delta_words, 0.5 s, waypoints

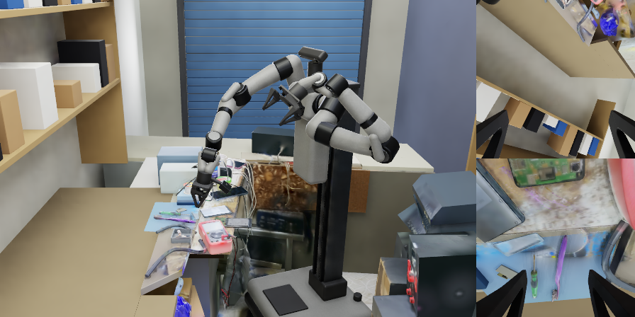R -151 774 1623, -19 98 3, -17 0 -99, 55. L 121 397 1521, -74 63 -25, 59 42 -69, 89. Camera 866, 0 34 94, 100 0 0

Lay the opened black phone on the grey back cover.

R right 89 up 8 near 2 tipnear 1 ccw 5 tipright 10 open 29
